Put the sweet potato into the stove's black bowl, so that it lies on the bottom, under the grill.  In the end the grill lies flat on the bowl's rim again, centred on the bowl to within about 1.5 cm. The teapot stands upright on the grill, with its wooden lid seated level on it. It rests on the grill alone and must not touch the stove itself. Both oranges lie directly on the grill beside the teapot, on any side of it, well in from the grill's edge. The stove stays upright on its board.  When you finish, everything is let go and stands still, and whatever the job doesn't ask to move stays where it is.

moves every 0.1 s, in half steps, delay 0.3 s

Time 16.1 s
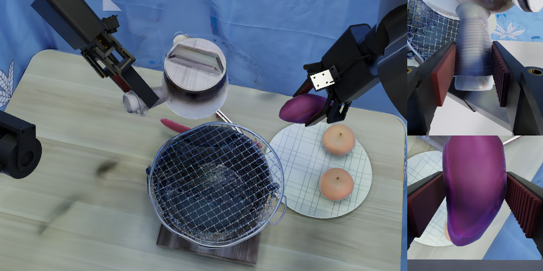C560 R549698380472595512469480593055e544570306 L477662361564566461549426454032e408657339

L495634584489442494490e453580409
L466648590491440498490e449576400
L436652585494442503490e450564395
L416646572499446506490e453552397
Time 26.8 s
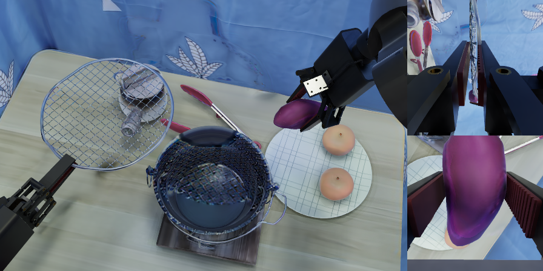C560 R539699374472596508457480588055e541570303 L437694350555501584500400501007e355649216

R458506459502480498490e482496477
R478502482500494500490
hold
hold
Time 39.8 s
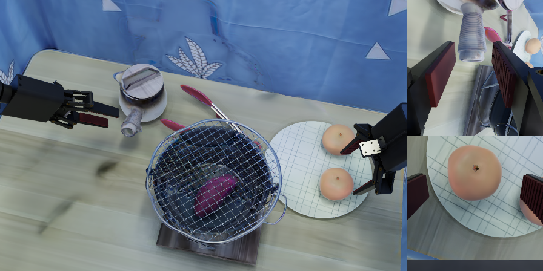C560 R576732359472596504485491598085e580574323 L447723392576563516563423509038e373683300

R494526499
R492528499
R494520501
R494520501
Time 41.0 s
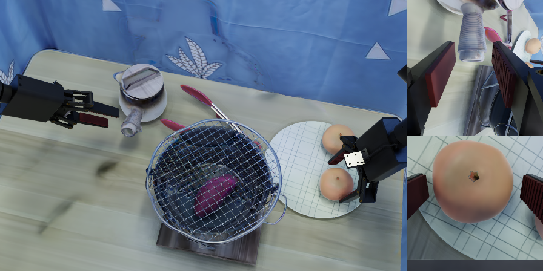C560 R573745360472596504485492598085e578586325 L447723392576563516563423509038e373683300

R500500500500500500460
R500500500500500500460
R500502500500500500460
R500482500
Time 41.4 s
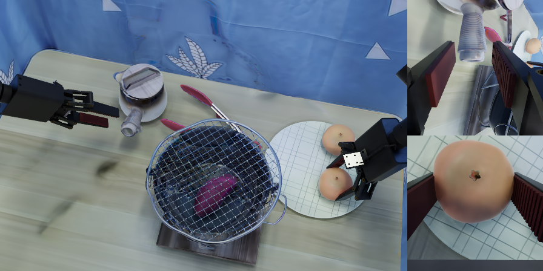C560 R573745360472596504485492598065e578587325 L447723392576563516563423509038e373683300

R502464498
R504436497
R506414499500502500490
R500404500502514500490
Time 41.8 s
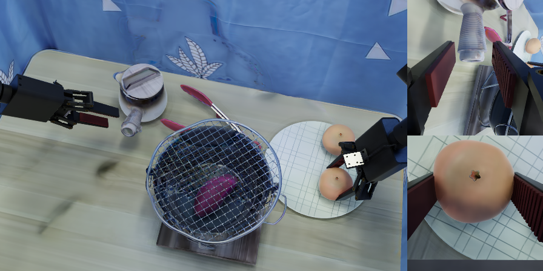C560 R573744360472596504485492598065e578584325 L447723392576563516563423509038e373683300

R496404501502524500490
R485406497500526500490
R479406496502526500490
R466412490502524500490
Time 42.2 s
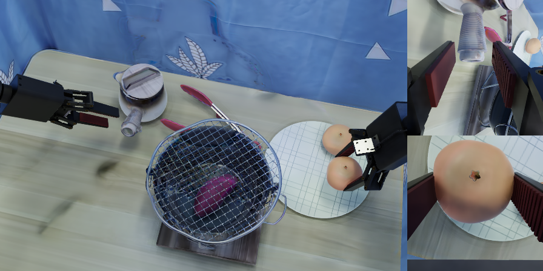C560 R573727359472596505492492599065e576569320 L447723392576563516563423509038e373683300

R457416486502524500490
R448422483502524500490
R442428482502524500490
R435434479502524500490
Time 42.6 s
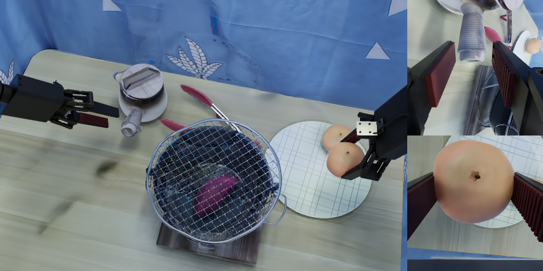C560 R568708357474596511513492599065e570553310 L447723392576563516563423509038e373683300

R431440478502524500490
R459466487502512500490
R489490498
hold
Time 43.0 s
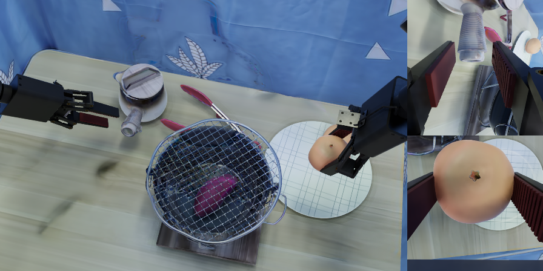C560 R555694352477596516534492594065e559542296 L447723392576563516563423509038e373683300

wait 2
R445502490500480498490e474508491
R327512452500436498490e427520467
R246526402500406500490e399534447
R292528396498422500490e418530452
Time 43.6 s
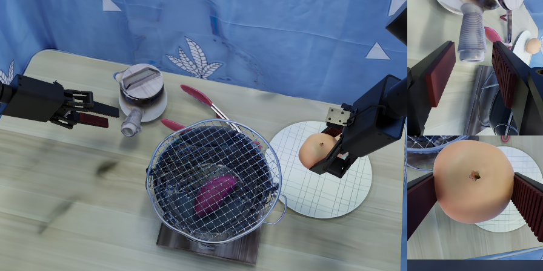C560 R550691351478596517534491594065e552540289 L447723392576563516563423509038e373683300

R408514444498466500490e463516478
R483504487500494500490
hold
hold
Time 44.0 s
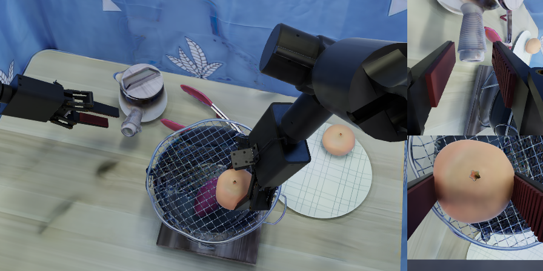C560 R511695335472596503484492598065e538545282 L447723392576563516563423509038e373683300

hold
R500512500
R500524500
R500520500
R500520498e515504524
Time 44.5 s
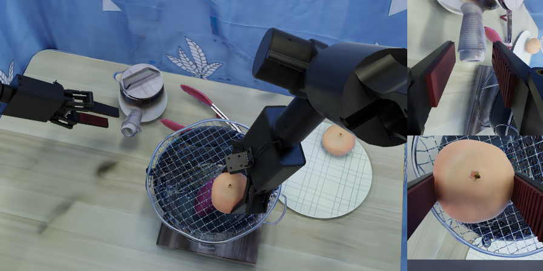C560 R511696334472596503482492598065e537545282 L447723392576563516563423509038e373683300

R500526500e518506529
R498518498
R500512498
R500510500
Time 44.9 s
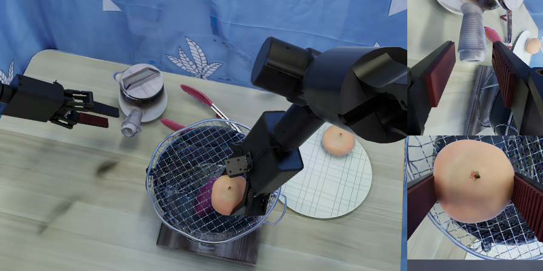C560 R511700335472596504482491598065e538547285 L447723392576563516563423509038e373683300

R500506498500500500521
R500502498500500500521e510498508
R500500500500500500519e510496508
R500500500498500500508
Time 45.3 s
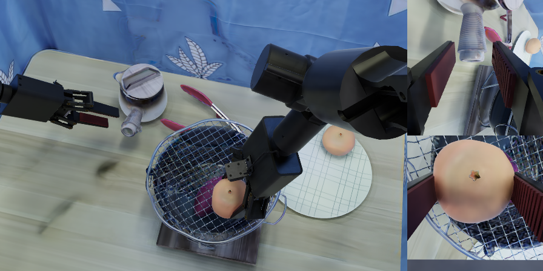C560 R511703334472596503482492598065e539548287 L447723392576563516563423509038e373683300

hold
hold
hold
R504482499
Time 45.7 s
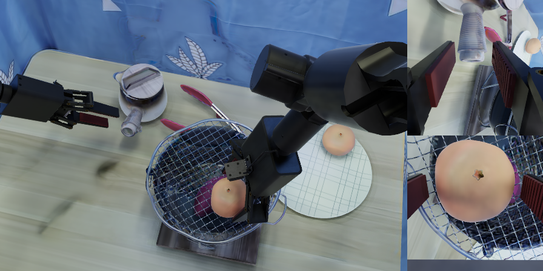C560 R511703335472596503482491598085e540548288 L447723392576563516563423509038e373683300

R510466498
R519438503
R525418506
R537422526
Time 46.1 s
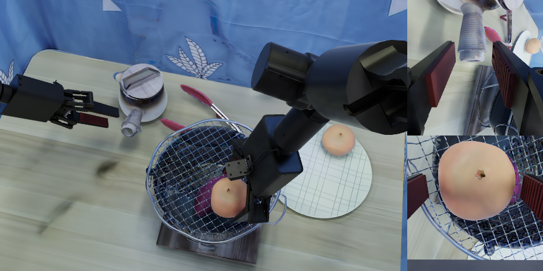C560 R511701334472596503482492598085e541546287 L447723392576563516563423509038e373683300

R549434544e545468500
R532464531e532482506
R508488511
hold
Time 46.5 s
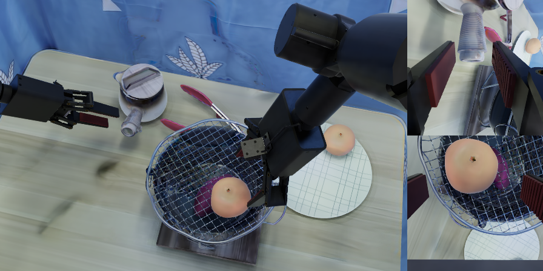C560 R518686337472596503482492598085e545539282 L447723392576563516563423509038e373683300

hold
hold
R504506509e501504508
R515520538502500500500e508518533
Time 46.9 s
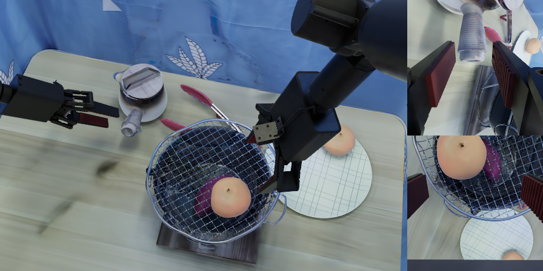C560 R521683340472596503483492598085e549537284 L447723392576563516563423509038e373683300

R536540573504502499500e517536562
R561564603506504499500e528556586
R591586620508506497500e537576601
R620604622507508493500e546594606
R645618614506506489500e553606600
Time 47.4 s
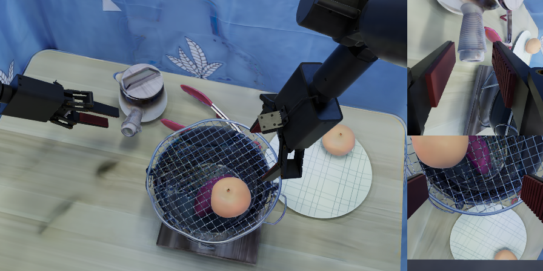C560 R525689351472596505483490598085e551543292 L447723392576563516563423509038e373683300

R662624596506506487500e557612587
R668618575505504483500e558608571
R654604551505502483500e552596551
R623580530504502487500e541576535
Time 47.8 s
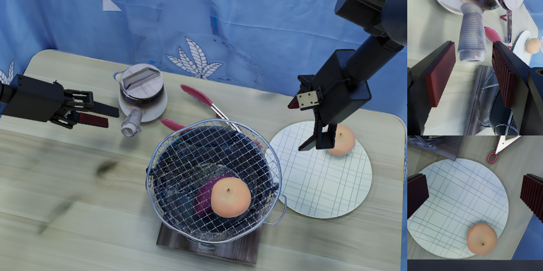C560 R550710376478597512485485598085e561561312 L447723392576563516563423509038e373683300

R578548514501502492500e526548520
R531520504e512520508
R506504501
hold
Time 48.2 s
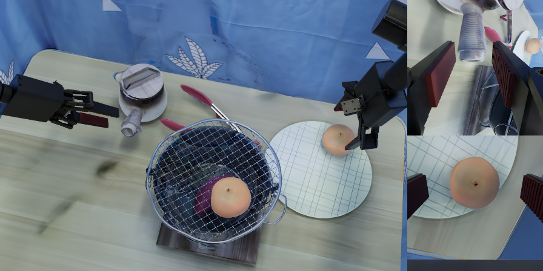C560 R578729386488598515485483597085e570579322 L447723392576563516563423509038e373683300

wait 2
R500512502
R499524504
R496530503
R498522500
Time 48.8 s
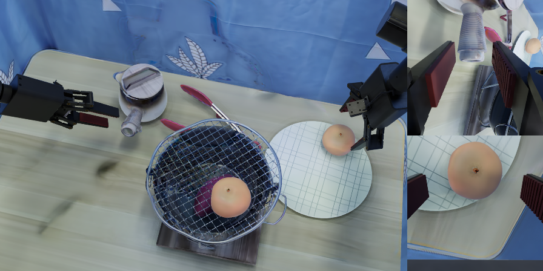C560 R580730387489598515484483597085e571581323 L447723392576563516563423509038e373683300

R498520502
R497526505
R496530503
R498522502
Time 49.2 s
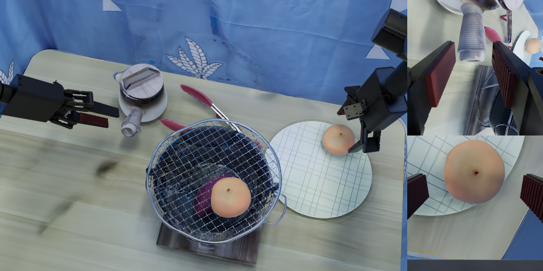C560 R580735387489598515484483597085e571585324 L447723392576563516563423509038e373683300

R498520502
R497526505
R496530503
R498522500
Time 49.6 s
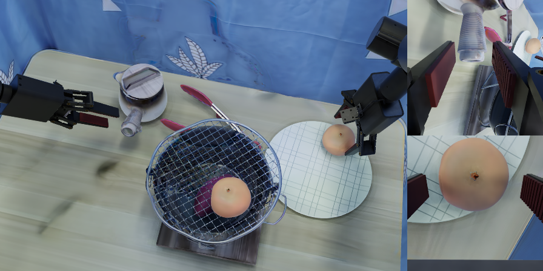C560 R580740388489598515484483597085e571590325 L447723392576563516563423509038e373683300

R498512500
R498510502
R500506502500500500460
R500502500500500500460
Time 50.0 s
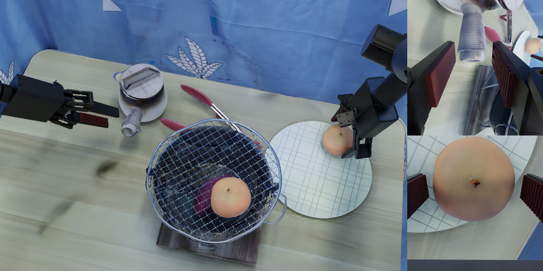C560 R579745389489598515484483597085e571595325 L447723392576563516563423509038e373683300

R500500500500500500460
R500500500500500500460
R500500500500500500460
R500500500500500500460
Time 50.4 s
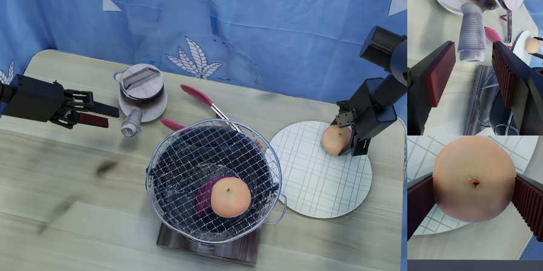C560 R579746389489598515484483597065e571596325 L447723392576563516563423509038e373683300

R499482496
R501466492
R499436484
R498412478500498500490
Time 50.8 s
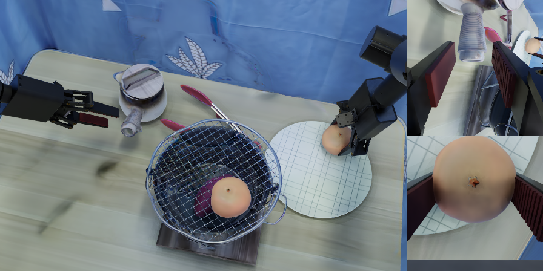C560 R579745388489598515484483597064e571593325 L447723392576563516563423509038e373683300

R470414471500484500490
R446428463500472502490
R432436464500470502490
R429438466500470500490
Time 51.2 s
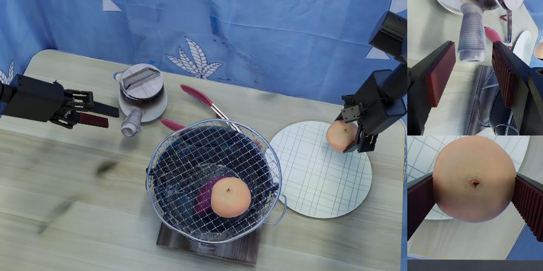C560 R578732384489598515481483597064e569582322 L447723392576563516563423509038e373683300

R425440467500468500490
R425440467500470500490
R425440467500470500490
R425442467502468500490
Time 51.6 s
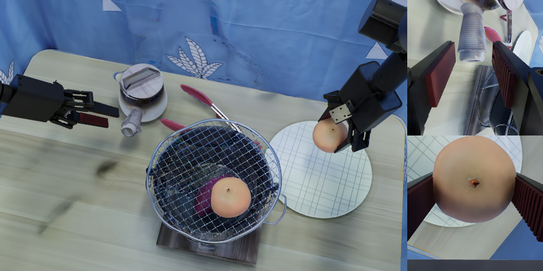C560 R563718376485598511457483589064e563566316 L447723392576563516563423509038e373683300

R423442469502468500490
R423442467500468500490
R423442467500468500490
R423442469500468502490e457476453
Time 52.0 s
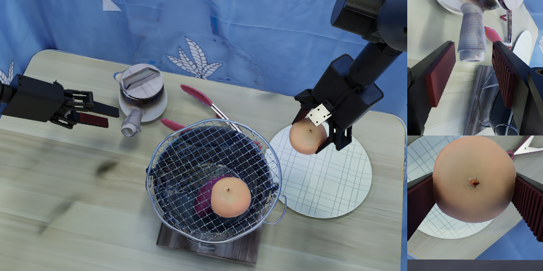C560 R549707369484598509440483578064e557558309 L447723392576563516563423509038e373683300

R456466484500482502490e468490471
R489490498
hold
hold
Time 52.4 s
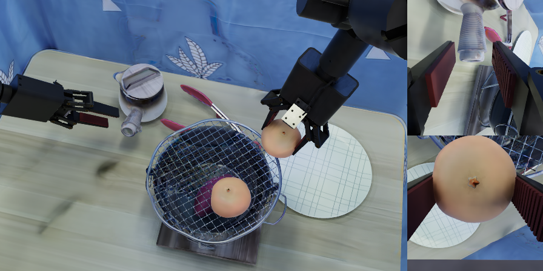C560 R534696362481598504424483563064e551552301 L447723392576563516563423509038e373683300

hold
R489502496 L507506503500498500533
R480502489 L511512506500500500533
R475502486 L514516508500500500524
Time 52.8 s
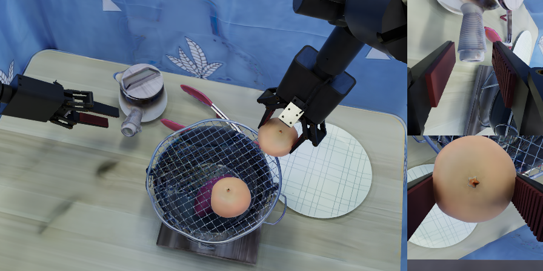C560 R533695362481598504424483562064e549552299 L447723392576563516563423509038e373683300

R480502491 L509510506500500498506
R480504491 L511510504e491496506
R477504488 L515512505e489496506
R473504487 L515514505
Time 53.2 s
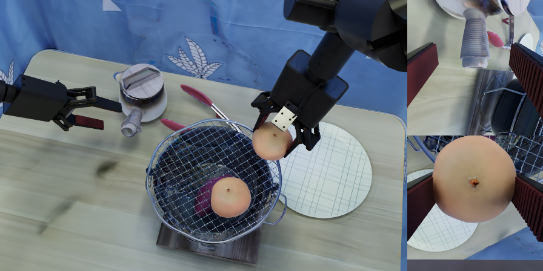C560 R530696360482598504424483562064e547552298 L448726393576564516563423509070e374683300

R482502491 L511510504
R482504491 L513510504
R478506490 L515512503
R475508486 L517514503
